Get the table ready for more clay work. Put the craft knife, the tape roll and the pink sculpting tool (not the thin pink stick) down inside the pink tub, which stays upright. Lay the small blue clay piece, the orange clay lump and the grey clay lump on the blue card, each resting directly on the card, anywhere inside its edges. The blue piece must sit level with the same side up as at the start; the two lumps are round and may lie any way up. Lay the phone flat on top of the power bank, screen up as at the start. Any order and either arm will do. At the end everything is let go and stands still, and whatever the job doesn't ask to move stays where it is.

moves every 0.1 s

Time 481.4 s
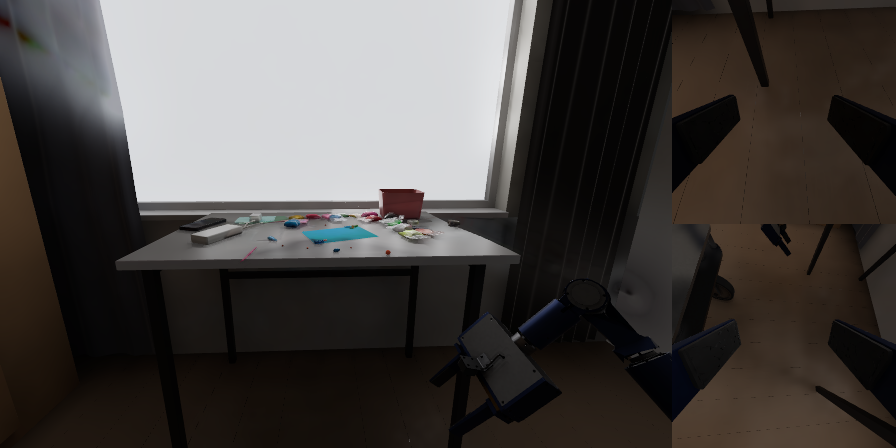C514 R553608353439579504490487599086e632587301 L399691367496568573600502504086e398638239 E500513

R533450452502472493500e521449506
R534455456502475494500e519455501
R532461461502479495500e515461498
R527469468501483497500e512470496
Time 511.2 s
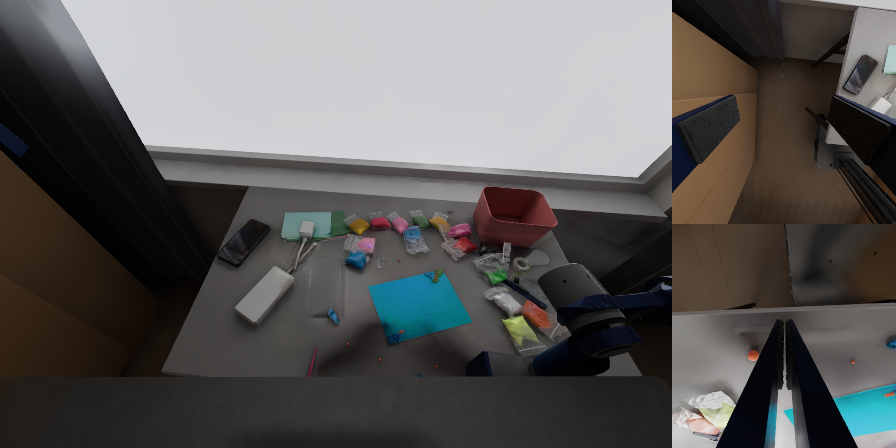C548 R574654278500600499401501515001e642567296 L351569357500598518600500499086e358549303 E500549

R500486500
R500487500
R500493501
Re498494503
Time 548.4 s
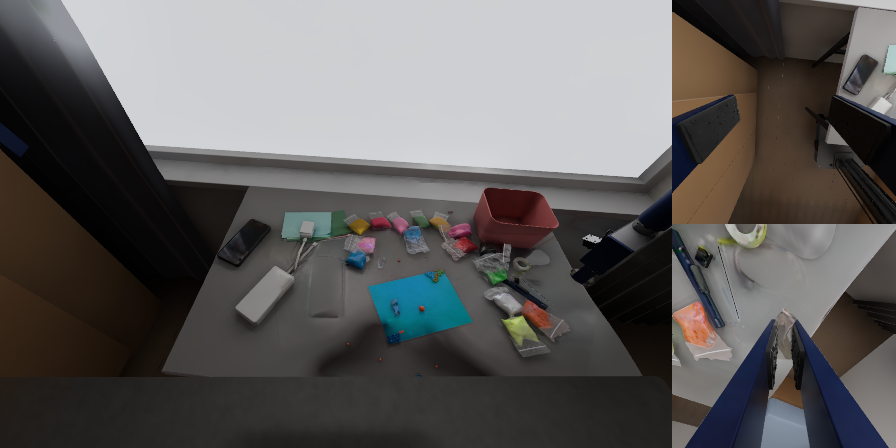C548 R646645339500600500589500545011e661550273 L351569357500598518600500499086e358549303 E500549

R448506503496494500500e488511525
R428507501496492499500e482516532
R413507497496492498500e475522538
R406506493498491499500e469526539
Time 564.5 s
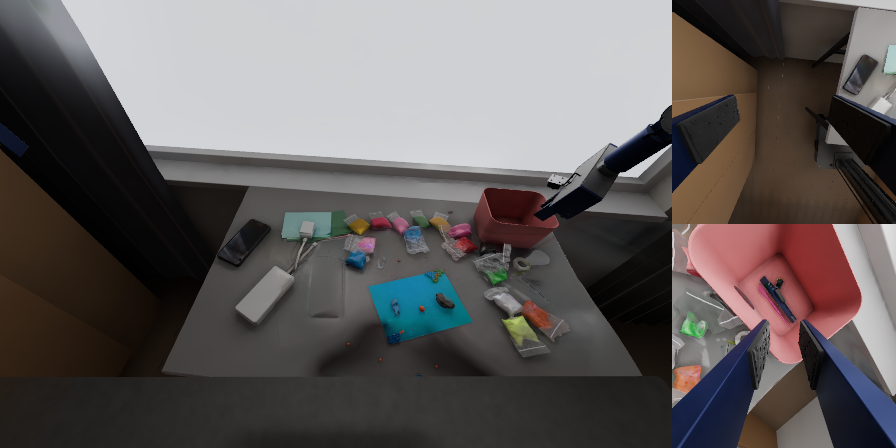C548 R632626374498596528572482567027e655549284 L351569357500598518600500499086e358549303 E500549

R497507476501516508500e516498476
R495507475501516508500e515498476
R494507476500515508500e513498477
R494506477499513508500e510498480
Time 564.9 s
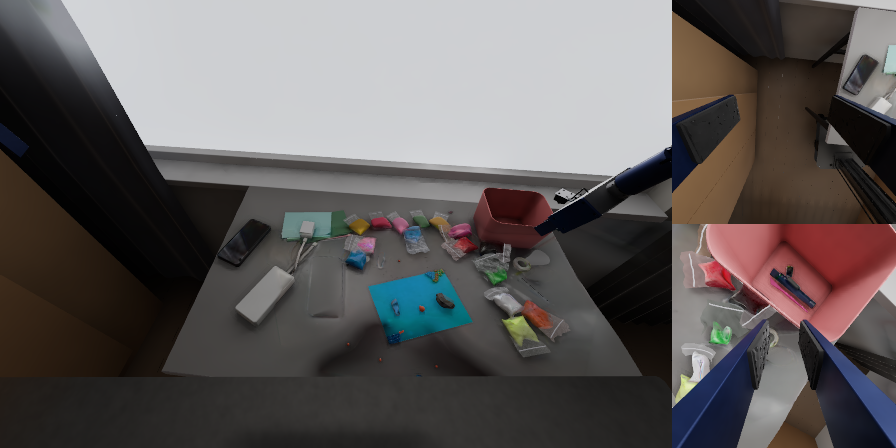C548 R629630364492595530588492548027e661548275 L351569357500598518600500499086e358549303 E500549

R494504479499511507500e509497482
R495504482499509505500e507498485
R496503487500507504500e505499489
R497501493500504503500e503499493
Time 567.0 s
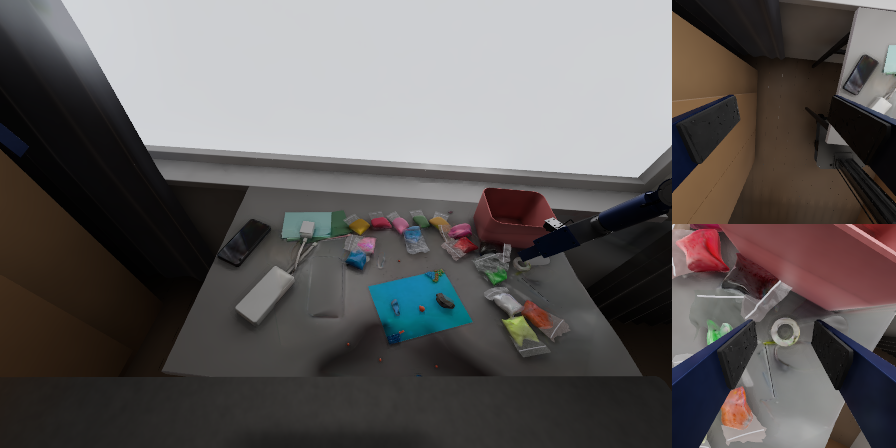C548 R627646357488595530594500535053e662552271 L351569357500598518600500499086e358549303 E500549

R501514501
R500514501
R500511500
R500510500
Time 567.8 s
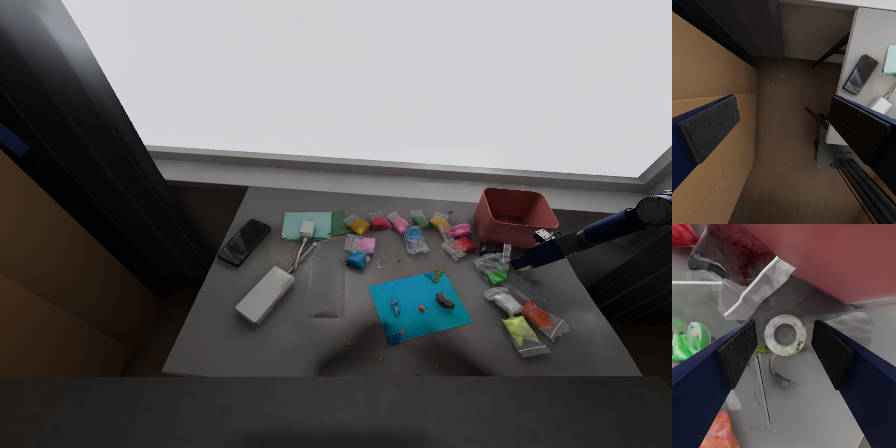C548 R627657358488595530594500535053e661556274 L351569357500598518600500499086e358549303 E500549

R500505500500500500479
R500501500500500500479
R501500500500500500492
R500500500500500500493
R500500500500500500493
R500494500
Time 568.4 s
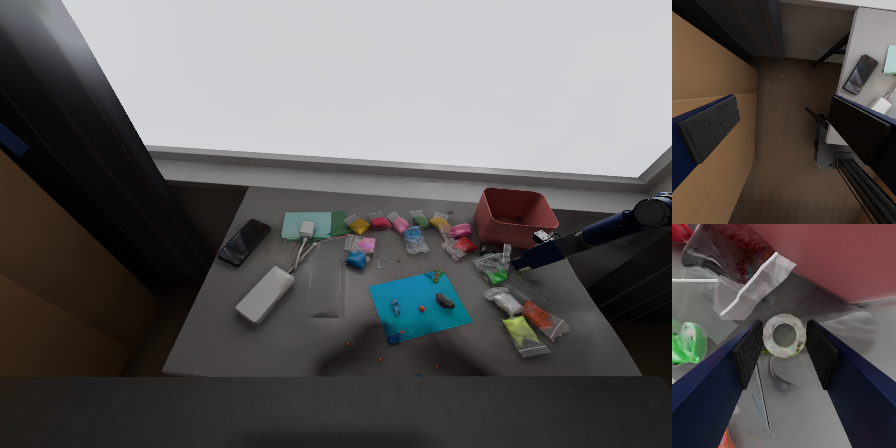C548 R627658357488595530594500535040e661556274 L351569357500598518600500499086e358549303 E500549

R500488500
R500489500
R500489500
R500487500
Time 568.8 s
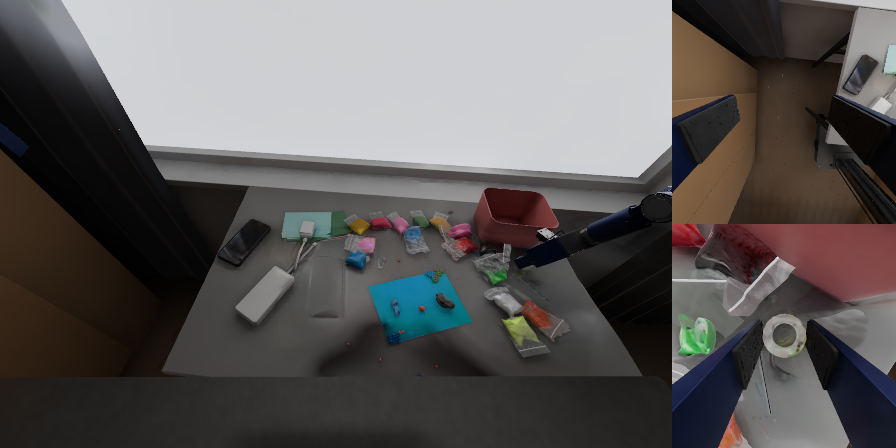C548 R628654357489595529593500536040e662555273 L351569357500598518600500499086e358549303 E500549

R500485501
R500485501
R500486500
R499486500
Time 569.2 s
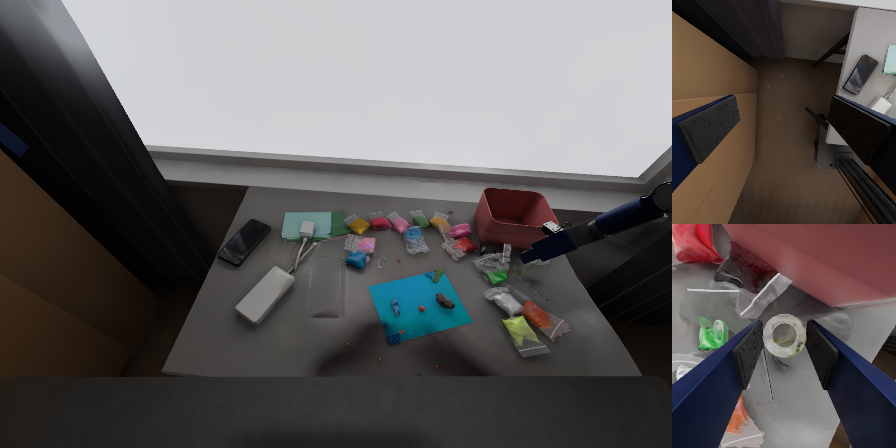C548 R627648357489595529593500536040e662552272 L351569357500598518600500499086e358549303 E500549

R499485500
R500488500
R500489501
R499487502
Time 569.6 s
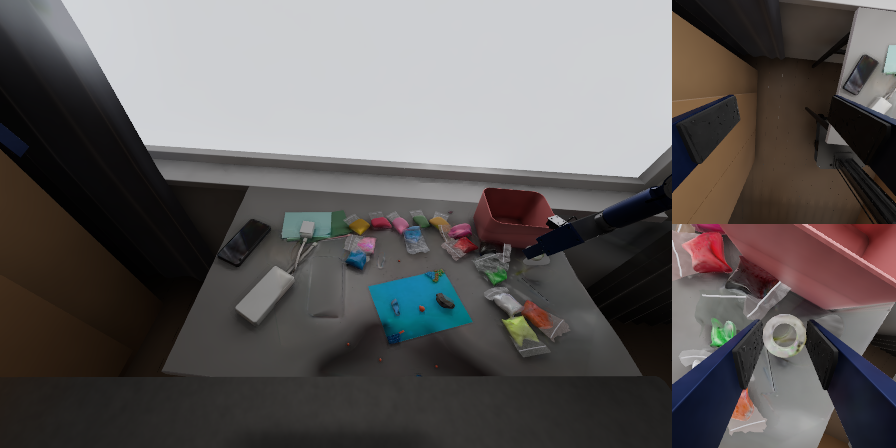C548 R627643357489595529593500536040e663551271 L351569357500598518600500499086e358549303 E500549

R500485502
R500486502
R500486502
R499485502
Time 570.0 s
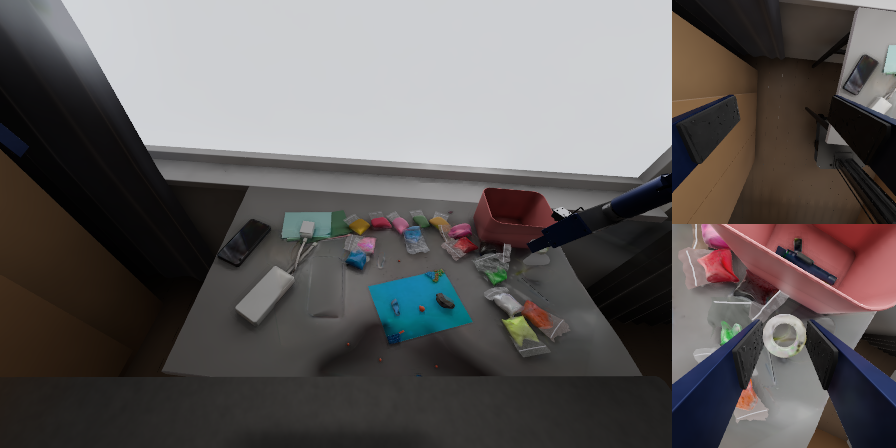C548 R627637358489595529593500536040e663549271 L351569357500598518600500499086e358549303 E500549

R499487501
R500488503
R500487505
R499487505
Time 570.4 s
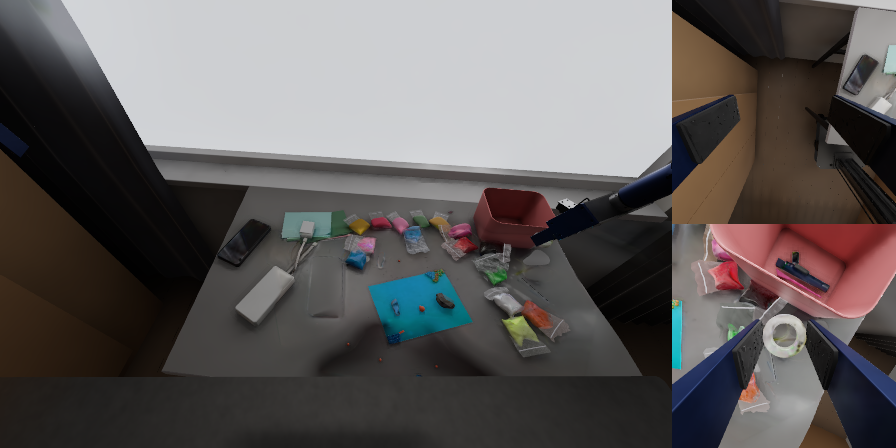C548 R627631359489595529594500535040e662548271 L351569357500598518600500499086e358549303 E500549

R499487505
R500488505
R500494502
hold
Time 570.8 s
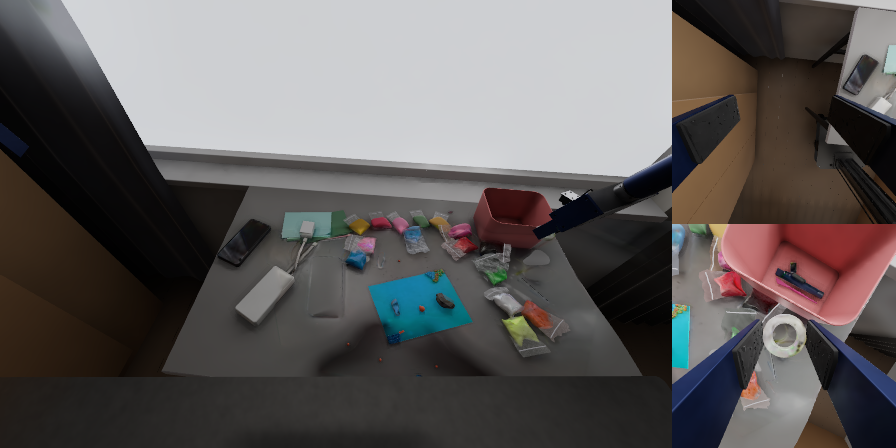C548 R627627361489595529594500535040e662547272 L351569357500598518600500499086e358549303 E500549

hold
hold
R501499505e498500504
R505497516500502498490e494501512
R508494528501505497490e489503521
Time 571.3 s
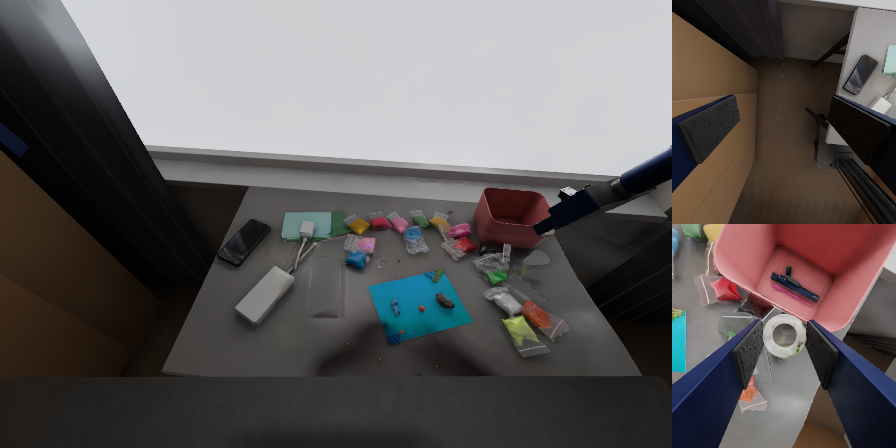C548 R629627365491595529594499533040e660548276 L351569357500598518600500499086e358549303 E500549

R509493537501507497490e484504528
R508493541500509497490e479504533
R504494541500510498490e474505535
R500497536499510499490e471505535
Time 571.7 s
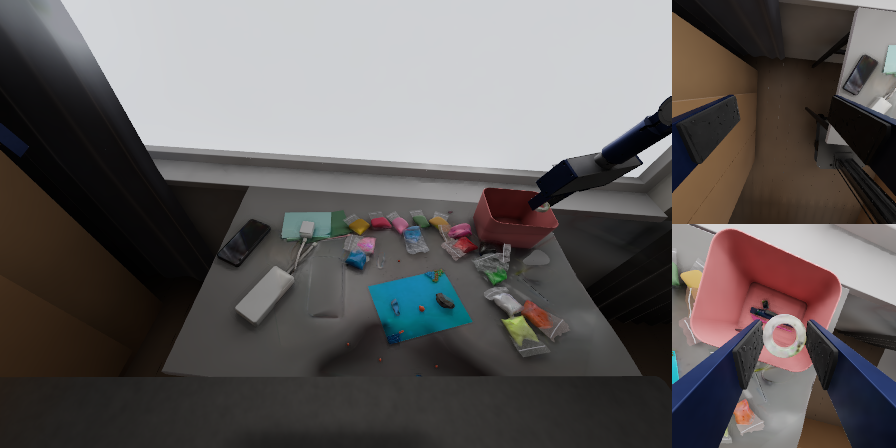C548 R632623383499595531598495520040e651549290 L351569357500598518600500499086e358549303 E500549

R496500529497510499490e469505534
R493503522495510500490e468504531
R490505514495508501490e471503525
R490506508496506501490e478502517
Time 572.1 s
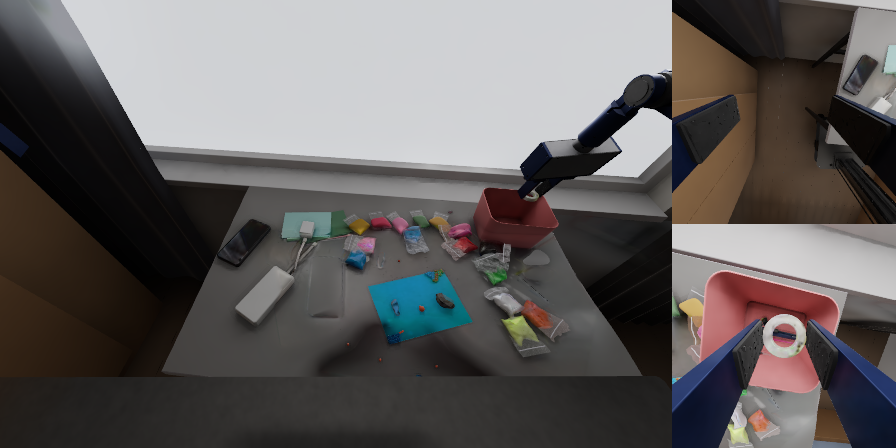C548 R630624391502597525600496507040e639551301 L351569357500598518600500499086e358549303 E500549

R494504504497504501490e487501510
R497501501e495500503
hold
hold
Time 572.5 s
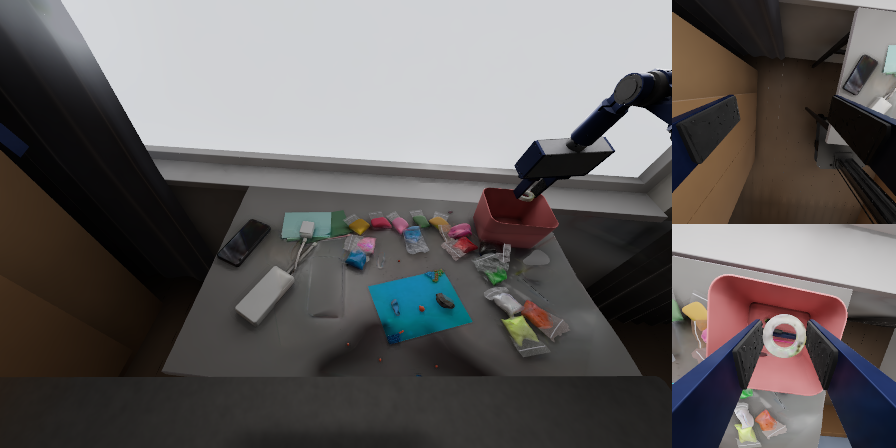C548 R628625392502597523600497505040e635552304 L351569357500598518600500499086e358549303 E500549

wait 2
R500517504e498509501
R500555508e491528505
R500583505e487542505
R501573498e490536502
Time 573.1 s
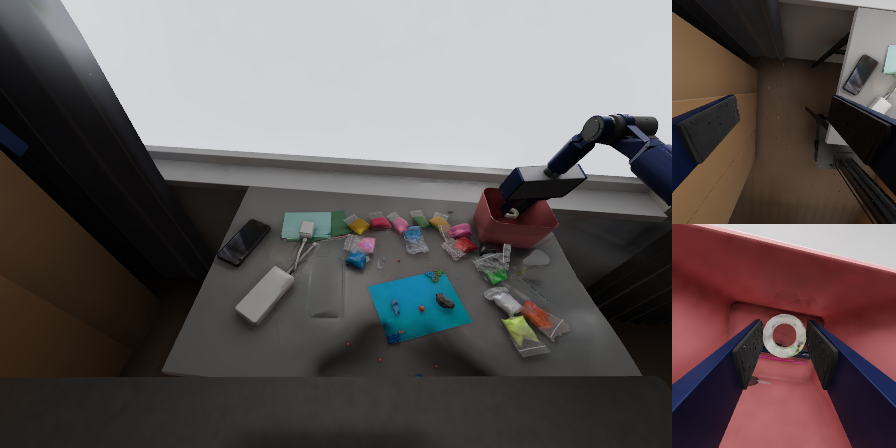C548 R629649393502597523600496504040e632562306 L351569357500598518600500499086e358549303 E500549

R500533497e496516500
R500507499
hold
hold
hold
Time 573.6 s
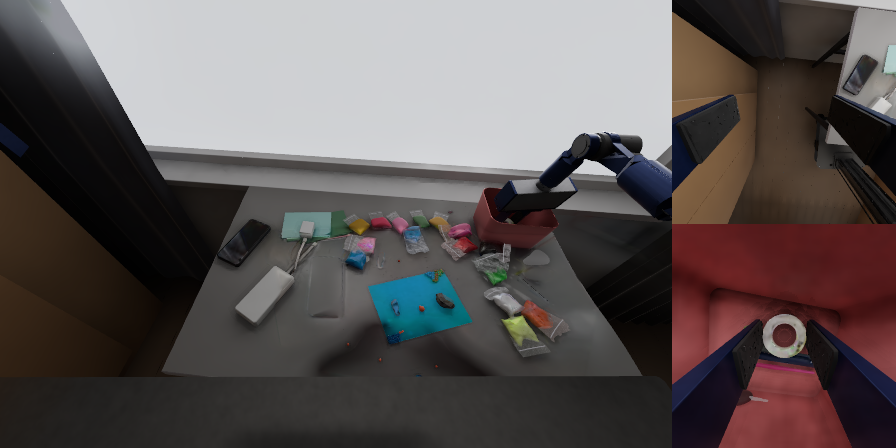C548 R629654393502598522600497504040e631566306 L351569357500598518600500499086e358549303 E500549

R500500500501500500514
R500500500500500500507
hold
hold
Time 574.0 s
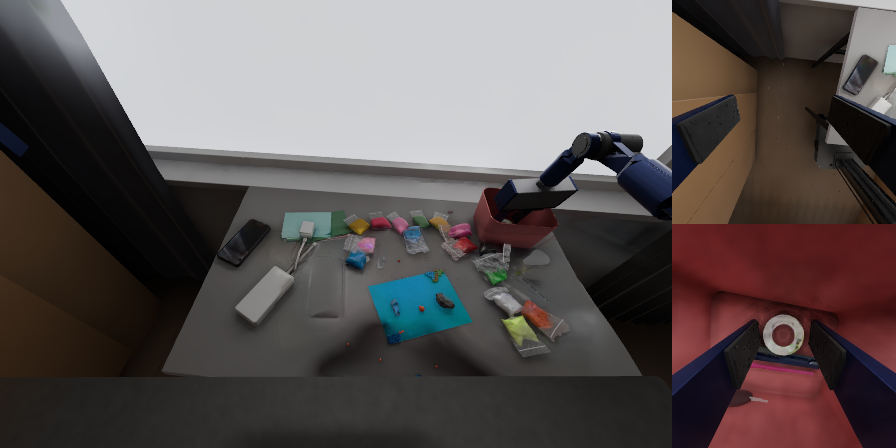C548 R629654393502597523600497504047e631565306 L351569357500598518600500499086e358549303 E500549

hold
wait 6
R498478502501500500500e507489498
R495435498502499500500e519465492
R494410485e528448485
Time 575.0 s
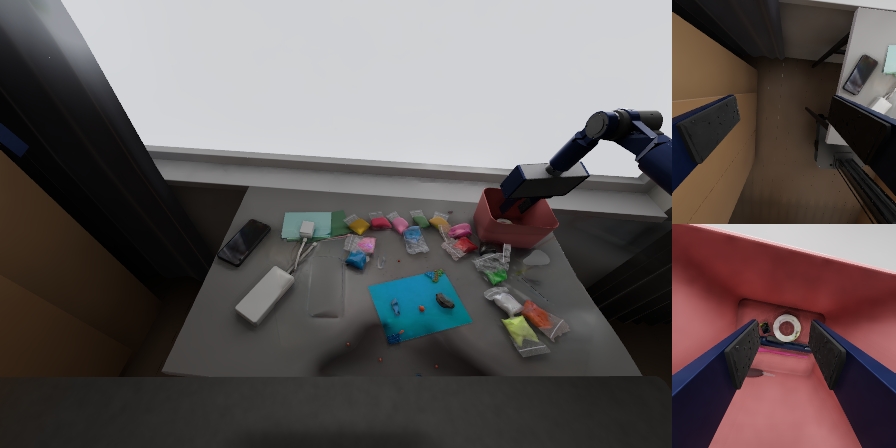C548 R627637392502597524600497505046e635558304 L351569357500598518600500499086e358549303 E500549

R498431478499500499500e522458484
R501471488e508482493
R501495498
hold
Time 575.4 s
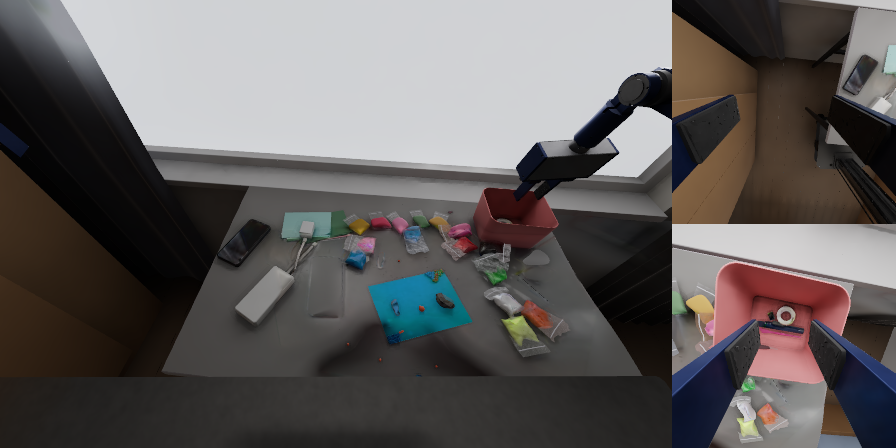C548 R627623388503597523600496505046e640548301 L351569357500598518600500499086e359550304 E500549

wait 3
L509510509499502500500e505504504
L533537529496506502500e519516514
L567572549492511503500e538532525
L598603554491516503500e555544528
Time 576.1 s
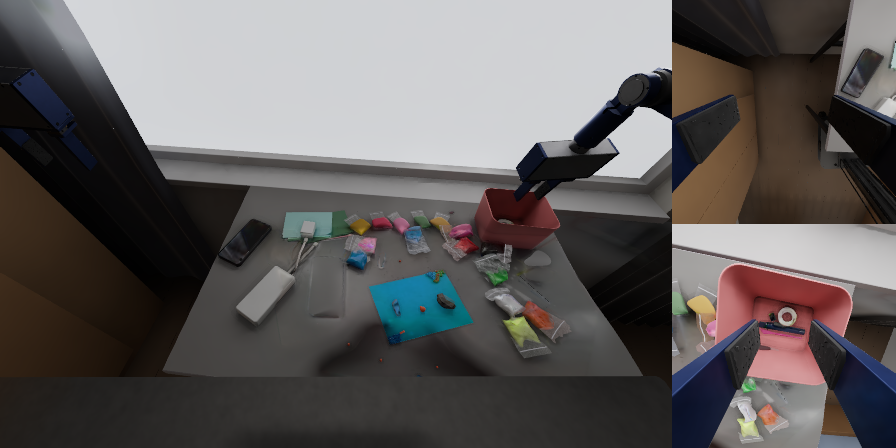C548 R627624388503597523600496505046e640548300 L370590372498599511599503487086e369558309 E500549

L618621542492519503500e564553522
L574575517494512501500e540532511
L575569505496511499500e539529504
L605593500496516499500e555540502
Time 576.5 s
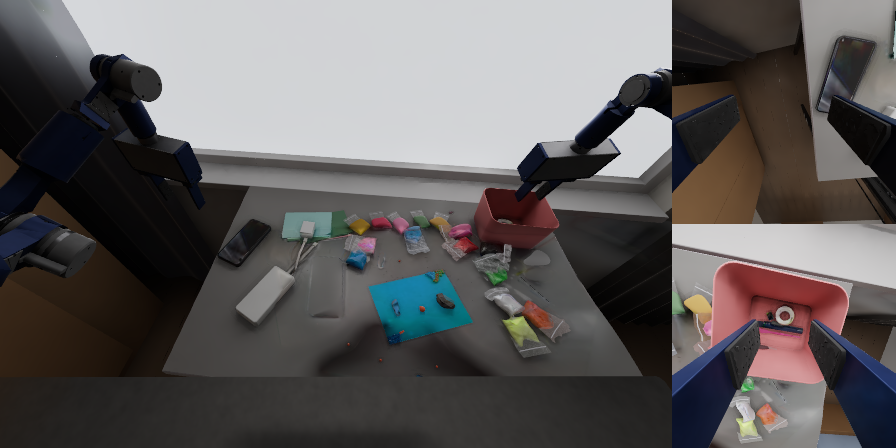C548 R627624388503597523600496505046e640548300 L410629380498600503594503466086e389574315 E500549

L607589487496516498500e554538497
L567552486498510499500e533523495
L526518493500504499500e512509497
L504503499
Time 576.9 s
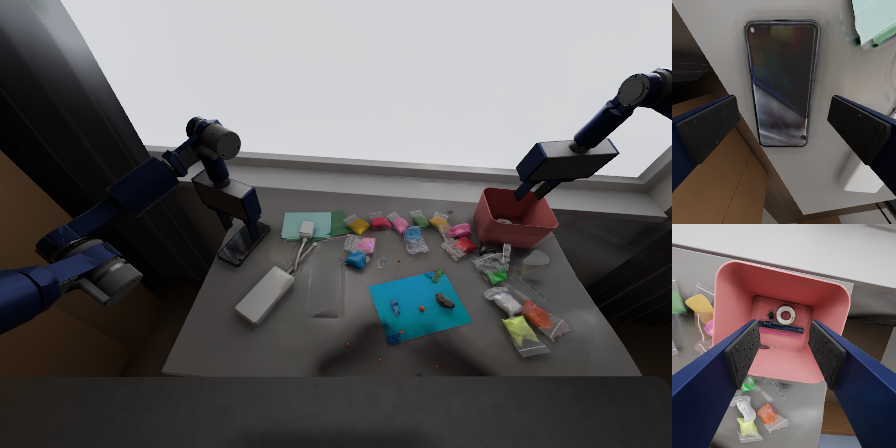C548 R627624388503597523600496505046e640548300 L434648376500600500589500455086e403584314 E500549

hold
hold
hold
L499506499
L498512498
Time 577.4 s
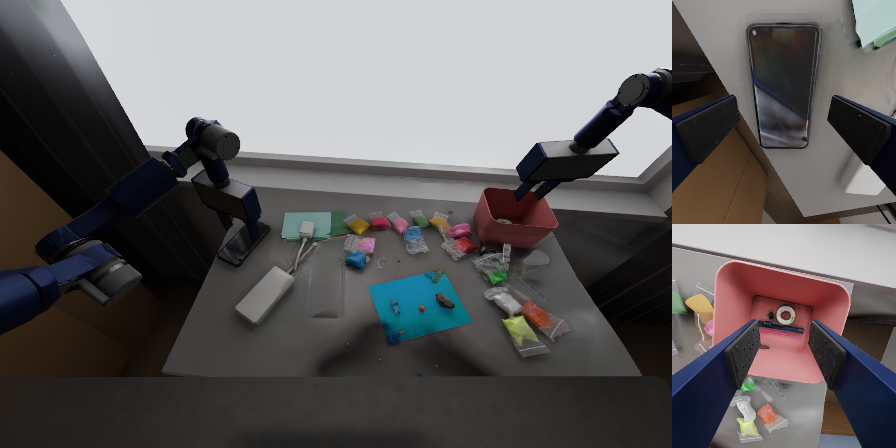C548 R627624388503597523600496505046e640548300 L434649376501600501589500455086e402584314 E500549

L497512498
L498511499
L500513500
L500514500
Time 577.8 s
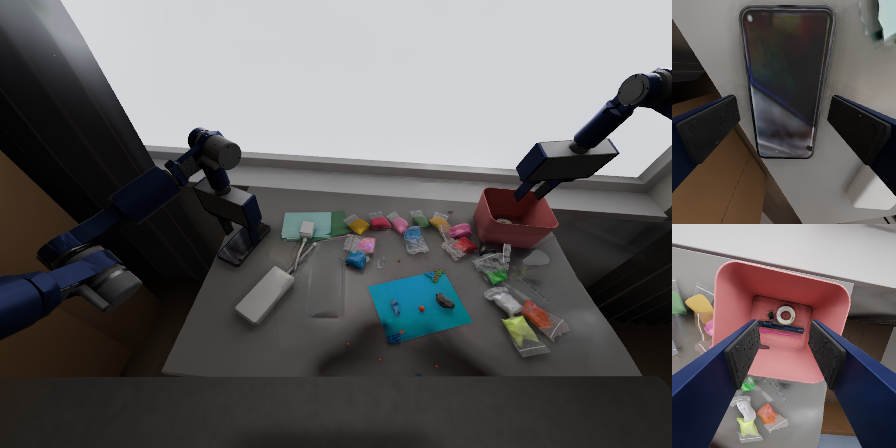C548 R627624388503597523600496505046e640548300 L433655376501600501590500456086e402587313 E500549

L500513500
L500510500
L501505499499500500478
L500501500499500500478
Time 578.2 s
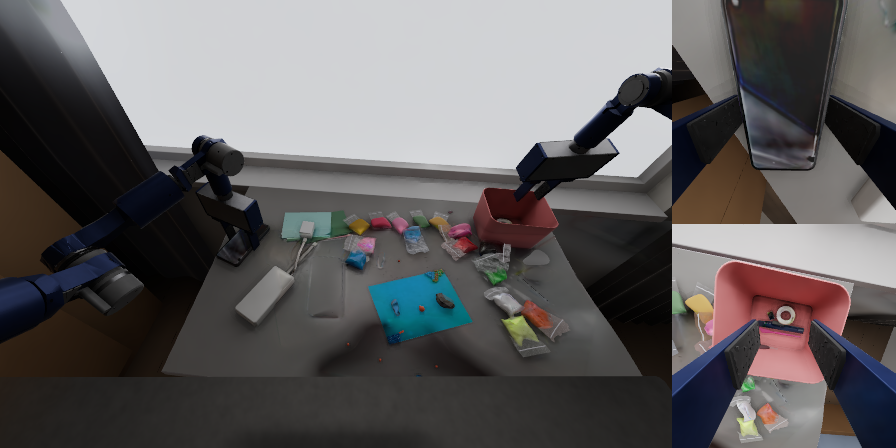C548 R627624388503597523600496505046e640548300 L433658376500600500590500456077e402588312 E500549

L500500500500500500488
L500500500500500500488
L500500500500500500488
L500493500
L500488500
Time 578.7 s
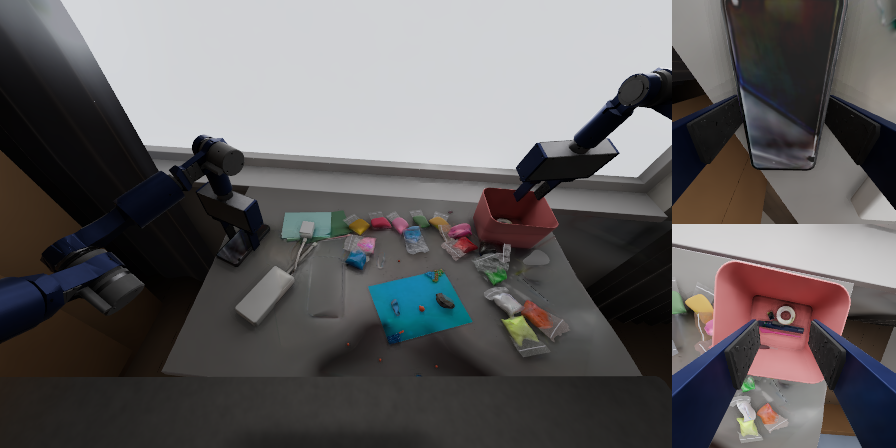C548 R627624388503597523600496505046e640548300 L434657376500600500589500455077e402587312 E500549

L500486500
L500485500
L500485500
L500486501
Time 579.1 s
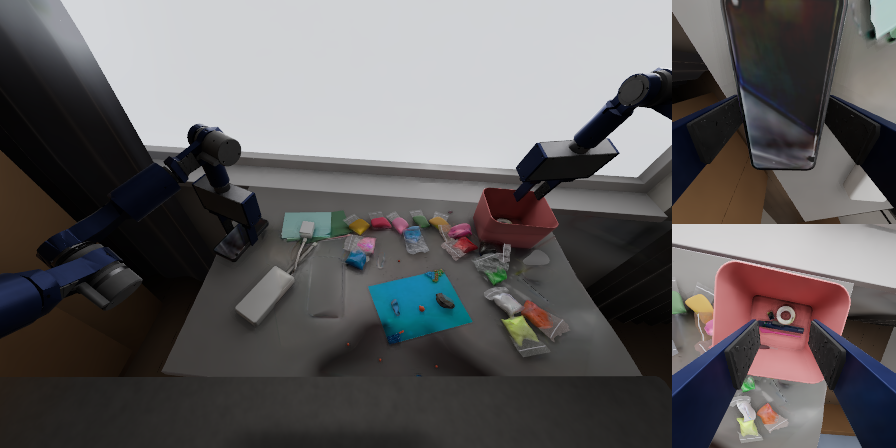C548 R627624388503597523600496505046e640548300 L433651376500600500589500455077e402585313 E500549

L500486501
L500489500
L500496500
hold
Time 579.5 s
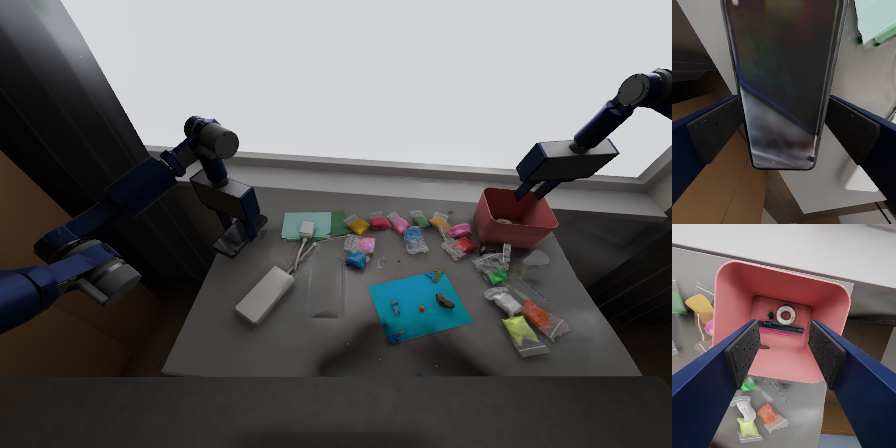C548 R627624388503597523600496505046e640548300 L434648376500600500589500455077e402584314 E500549

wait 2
L502500498e499501499
L508500492500501500490e499506498
L516501482500502501490e499512495
L522503473500503501490e499517492
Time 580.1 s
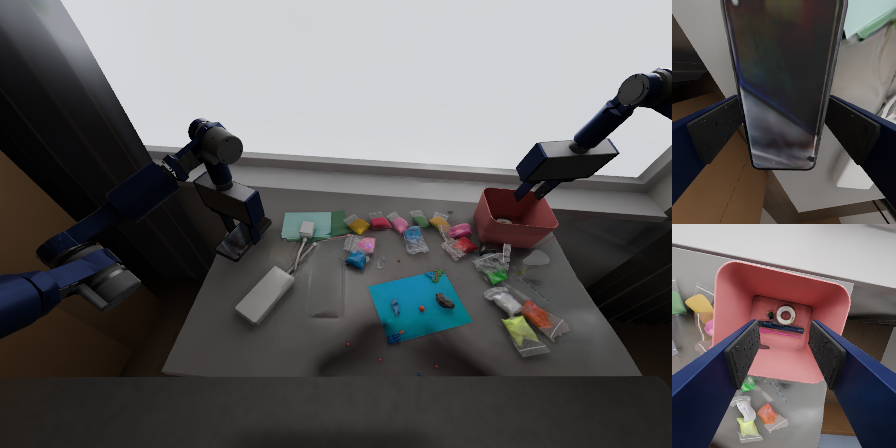C548 R627624388503597523600496505046e640548300 L438647371500600501589501454077e402587312 E500549

L525504464500504501490e499520490
L527504456500504501490e499522488
L527504451500504501490e499523487
L525503448500504500490e500522487
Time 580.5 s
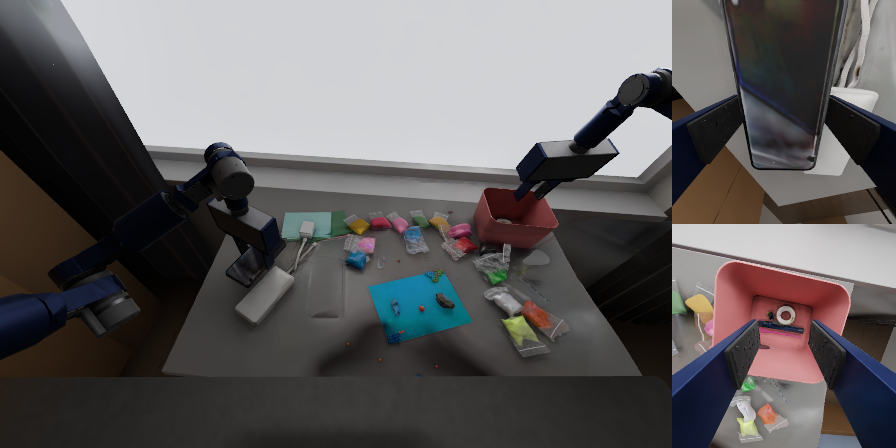C548 R627624388503597523600496505046e640548300 L450648352499600502586502449077e401596308 E500549

L521502450499504499490e499520487
L515501456499504499490e499516489
L510499465499503499490e499513491
L506500479e500508494
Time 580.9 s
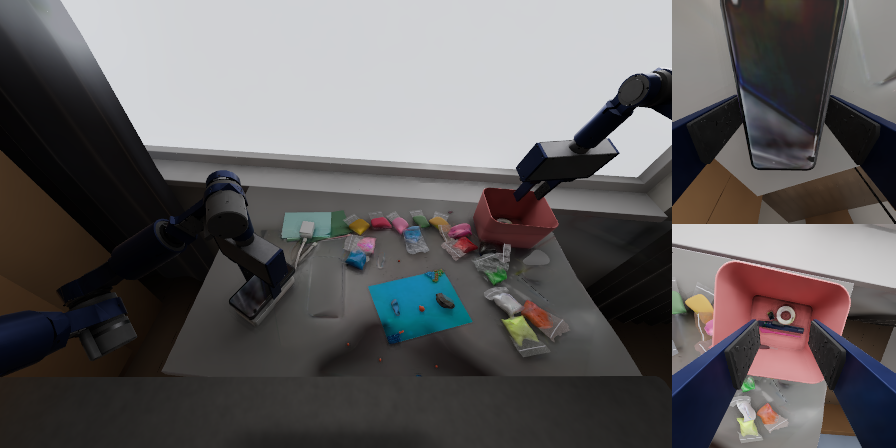C548 R627624388503597523600496505046e640548300 L456649334500600500583500445077e401602303 E500549

L502501492e500503497
hold
hold
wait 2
L500505500500501499490
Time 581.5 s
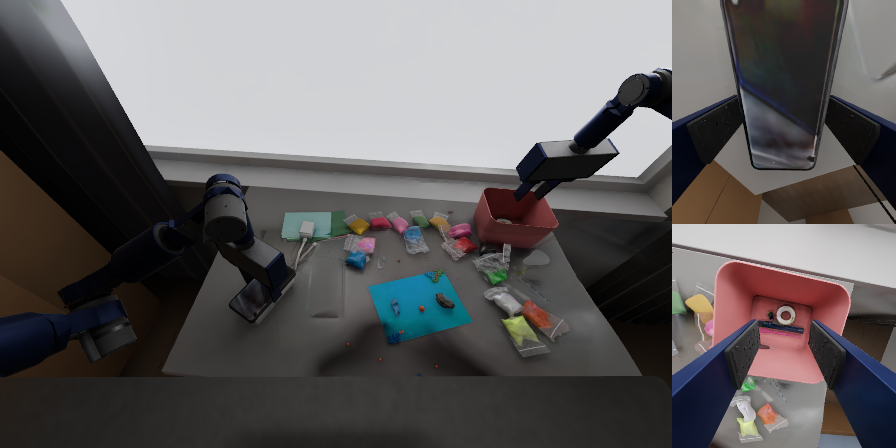C548 R627624388503597523600496505046e640548300 L457649333500600500583499445077e401603303 E500549

L499511500
L499509500
L500503500501500500514e506508493
L500501500501500500510e507507494
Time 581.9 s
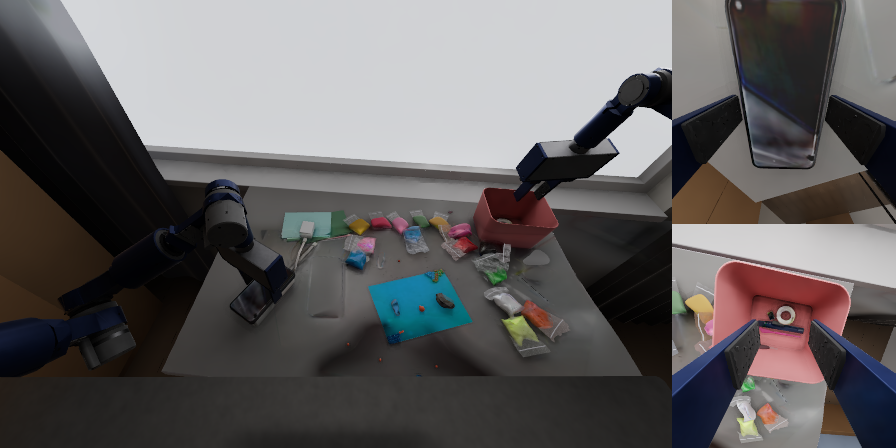C548 R627624388503597523600496505046e640548300 L456651334501600501583500445084e401605301 E500549

hold
hold
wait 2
L500494500
L500488500
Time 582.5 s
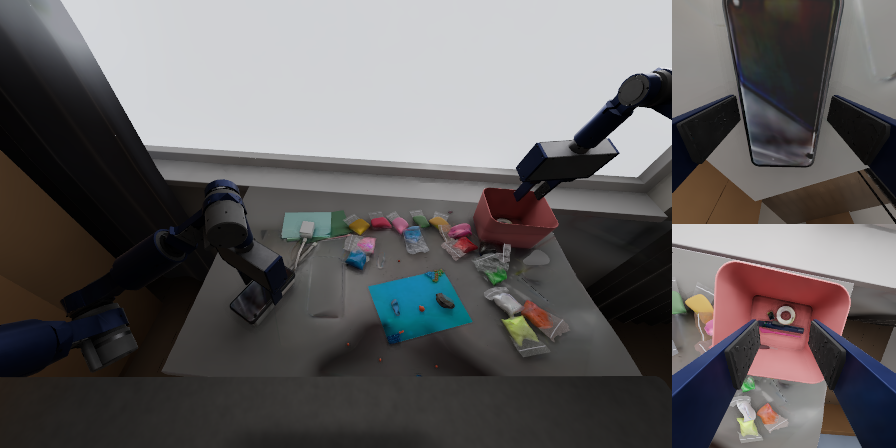C548 R627624388503597523600496505046e640548300 L456650333501600501583500444086e402606301 E500549

L500486500
L500486500e511500501
L501486500e512501500
L501486500
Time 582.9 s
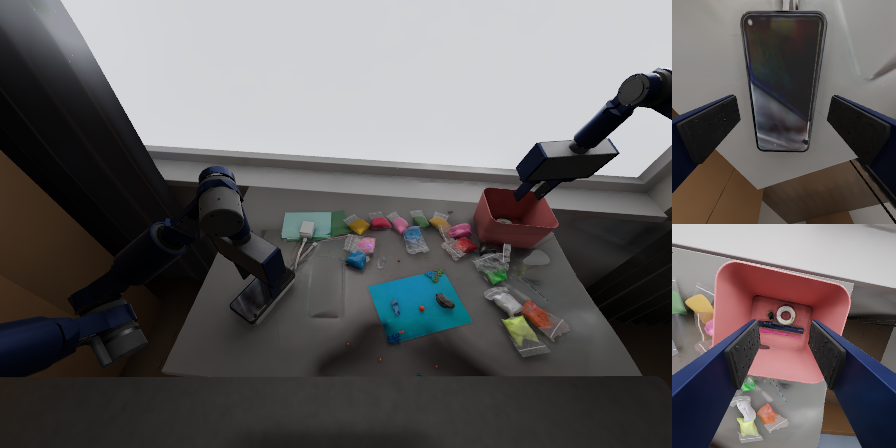C548 R627624388503597523600496505046e640548300 L456644333501600501583500444086e405605302 E500549

L500486500
L500489501
L500494501
hold
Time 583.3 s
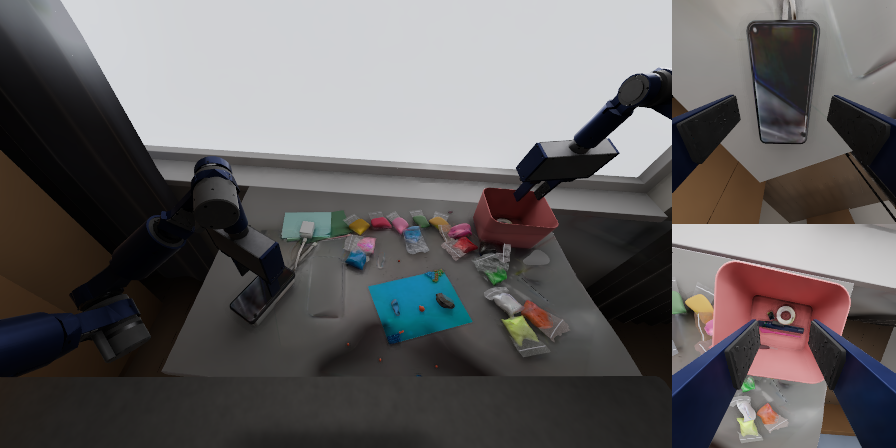C548 R627624388503597523600496505046e640548300 L456641333501600501583500444086e406603303 E500549

hold
hold
hold
hold
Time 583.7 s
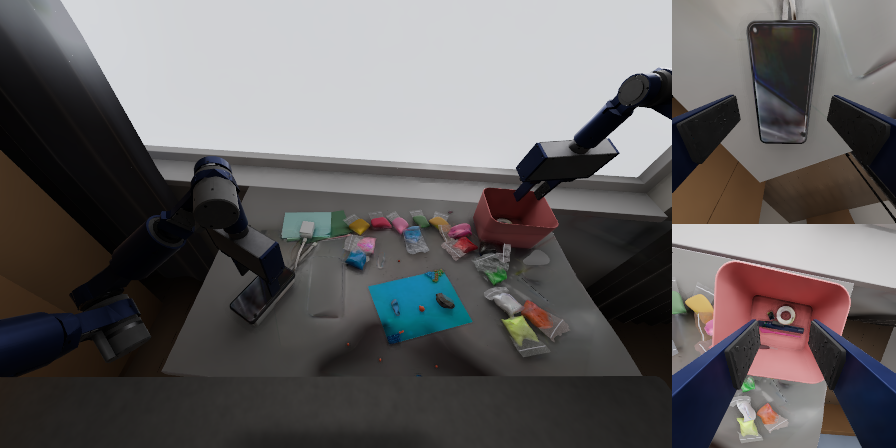C548 R627624388503597523600496505046e640548300 L456641333501600501583500444086e406603303 E500549

hold
hold
hold
hold
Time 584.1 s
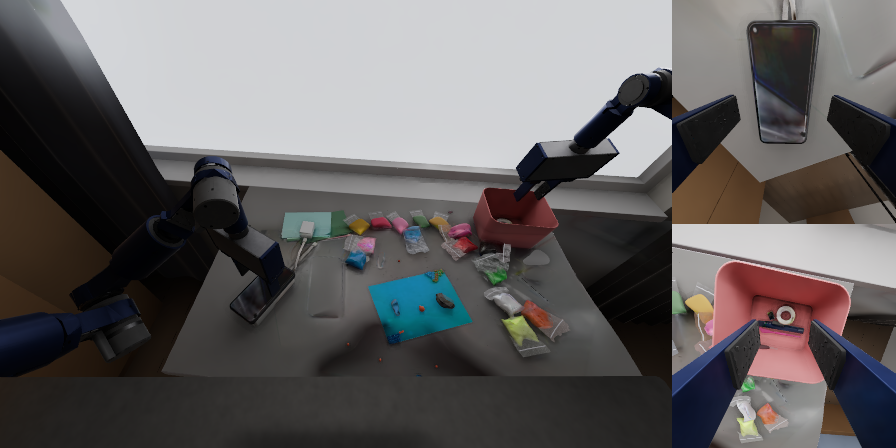C548 R627624388503597523600496505046e640548300 L456641333501600501583500444086e406603303 E500549

hold
hold
hold
hold
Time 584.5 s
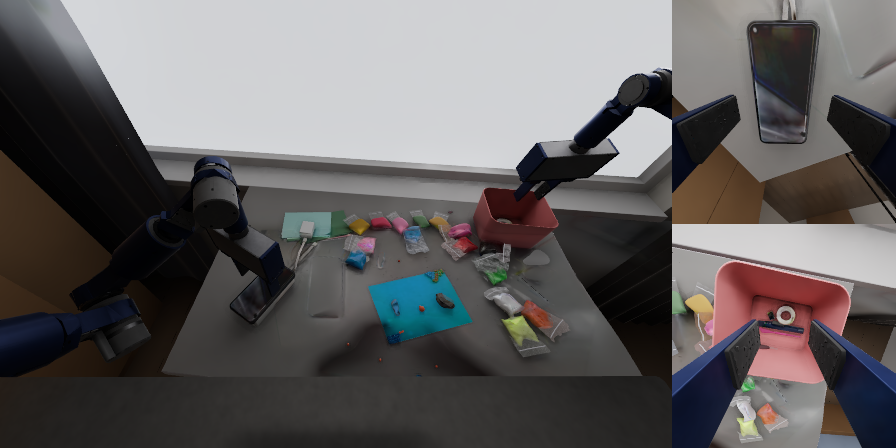C548 R627624388503597523600496505046e640548300 L456641333501600501583500444086e406603303 E500549

done
